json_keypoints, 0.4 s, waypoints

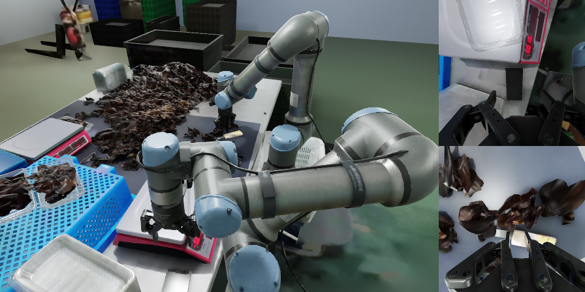R 326 -551 35, 0 0 -100, -55 -83 0, 32. L 225 264 179, 0 0 -100, -98 -21 0, 87. Camera -27 661 800, 25 -79 -56, -95 -30 0
{"right": {"points": [325.8, -551.2, 154.6, 340.3, -529.8, 34.6, 311.6, -573.1, 34.6]}, "left": {"points": [225.0, 263.5, 299.4, 172.5, 253.0, 179.4, 277.1, 275.1, 179.4]}}

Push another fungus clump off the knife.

{"right": {"points": [352.1, -569.7, 139.3, 366.3, -548.1, 19.3, 337.6, -591.5, 19.3]}, "left": {"points": [225.0, 263.5, 299.4, 172.3, 252.9, 179.4, 277.5, 275.2, 179.4]}}
